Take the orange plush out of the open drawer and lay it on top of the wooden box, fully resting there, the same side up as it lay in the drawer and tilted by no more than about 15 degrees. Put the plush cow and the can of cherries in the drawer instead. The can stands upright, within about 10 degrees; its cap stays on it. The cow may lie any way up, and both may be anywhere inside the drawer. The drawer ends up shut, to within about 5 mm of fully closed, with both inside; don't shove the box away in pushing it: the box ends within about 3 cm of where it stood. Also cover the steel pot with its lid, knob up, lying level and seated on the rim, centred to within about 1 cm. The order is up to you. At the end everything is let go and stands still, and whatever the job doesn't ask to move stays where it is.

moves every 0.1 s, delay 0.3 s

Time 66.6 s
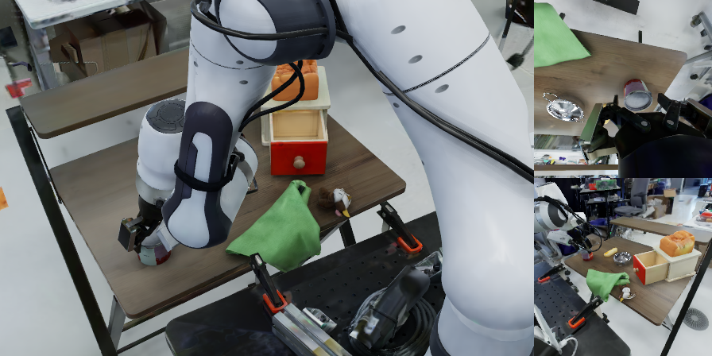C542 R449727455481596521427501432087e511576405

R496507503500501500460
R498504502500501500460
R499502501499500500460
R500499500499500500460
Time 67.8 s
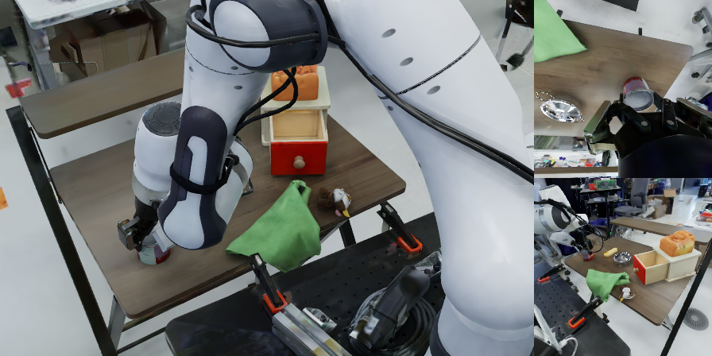C542 R447729457480596522426500432066e510579406

R502484499
R508466505500504499490
R515448510500506499490
R533440524500511499490
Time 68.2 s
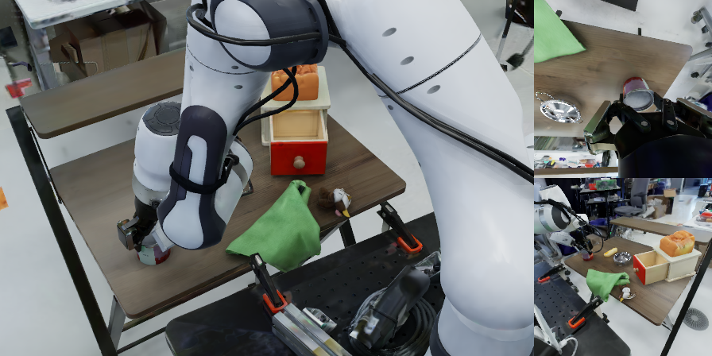C542 R446729457480596522426500433066e510578407

R550438535499514498490
R565450545499517498490
R573462551499519498490
R575473552499520498490
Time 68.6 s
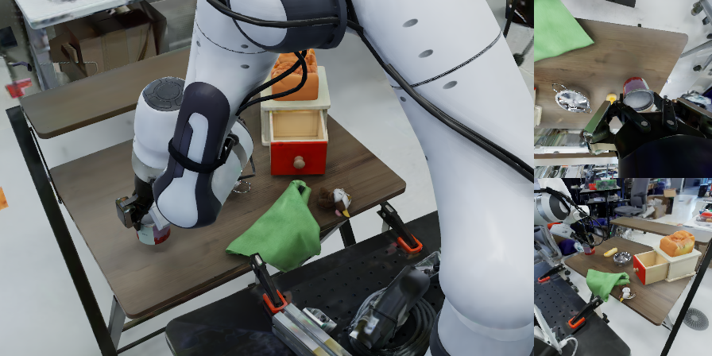C542 R447720462480595523423499437066e514573405

R573479553499521498490
R571481553499521499490
R568481554499521499490
R567480556499520499490
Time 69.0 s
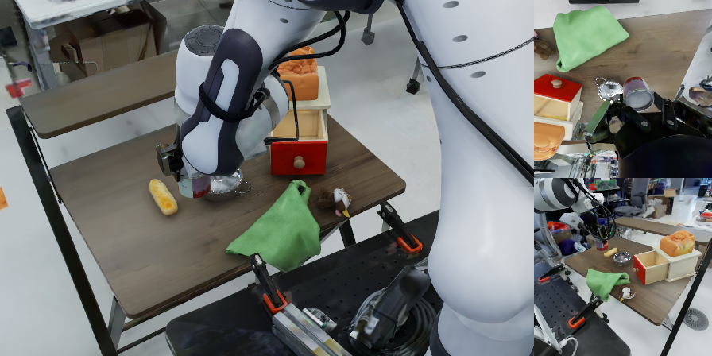C542 R468707481486595527411500455066e527563408

R566479559499520499490
R564478561499518499490
R563479562499517499490
R555485556499513499490
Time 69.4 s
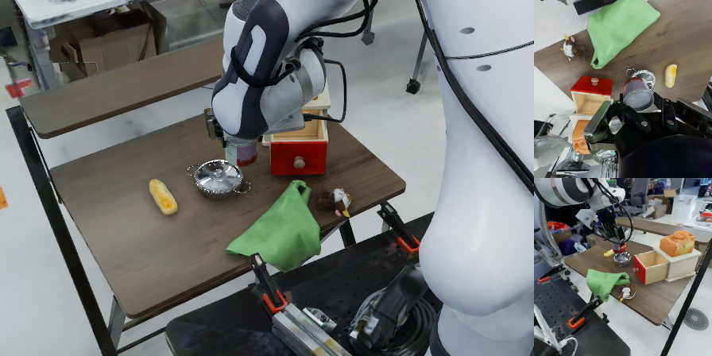C542 R490702499492595529403499476066e535562411

R547492550500509498490
R530505534500505498490
R516516522
R505517512
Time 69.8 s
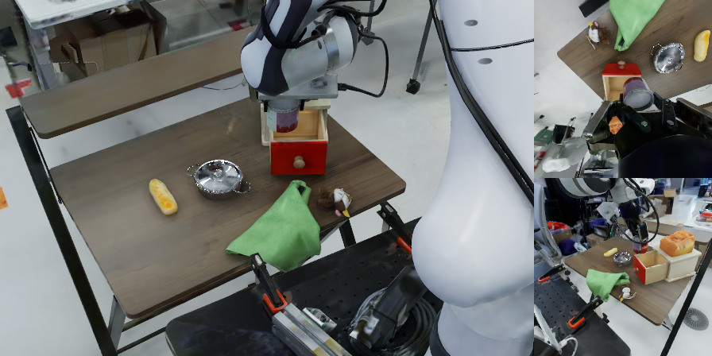C542 R509696516497595530400499493066e542562415

R499512508
R498506508
R498501507
R498500506
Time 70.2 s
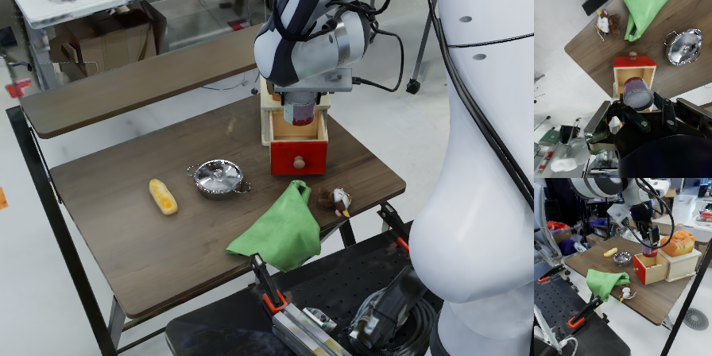C542 R516699522499596529400500497066e543564419

R499500503
hold
hold
R502500499
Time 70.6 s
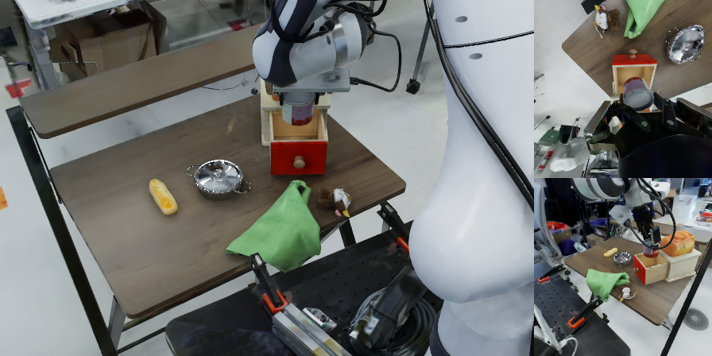C542 R515699524499595530400500497066e543566420

R503500499
R502500499
hold
hold
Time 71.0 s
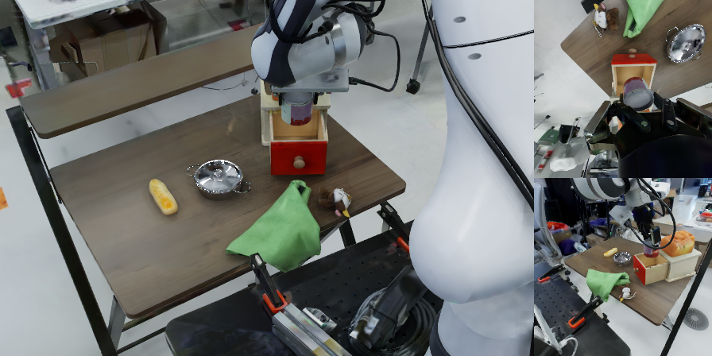C542 R515700524499595530400500496066e542566420

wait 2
R500506500
R500512500
R500523501
R499531502
R498538504
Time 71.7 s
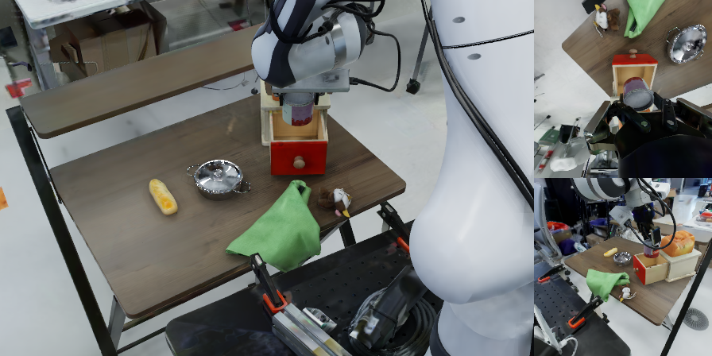C542 R515700523500596529400501497066e542566421

R496541507
R495539512503500502490
R494535516503500502490
R494528522503500503490
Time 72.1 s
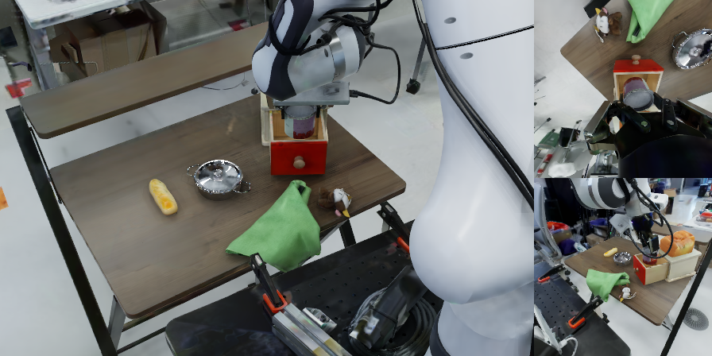C542 R516709522501596527400502497066e540570424

R494522526503500503490
R494517527503500503490
R494515526503500503490
R494510519502500503490
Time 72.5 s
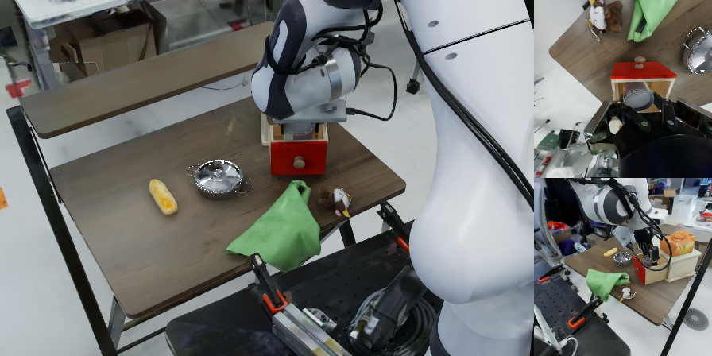C542 R516718523502596527400503497066e538577428

R494507513502500503490
R495504508
R496501505
R496500504
